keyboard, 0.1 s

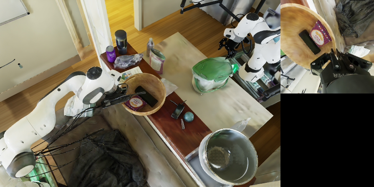R -118 999 560, 24 95 18, -94 28 -21, 14. Camera 1498, 0 86 50, 100 0 0

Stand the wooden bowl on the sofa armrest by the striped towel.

> a10 r2 s4 x14
